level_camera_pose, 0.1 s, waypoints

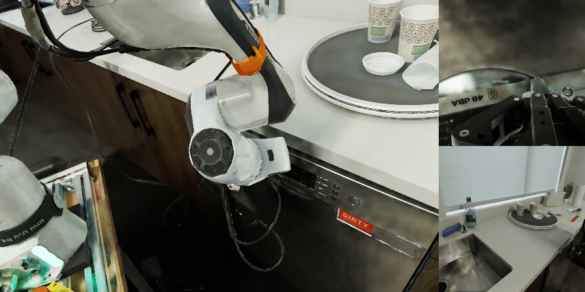R 16 560 506, 23 79 58, -72 -26 64, 0. Camera 1207, -12 67 73, 98 17 0
R504640376523579558428474564000

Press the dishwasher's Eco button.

R501639376522582553428477565000
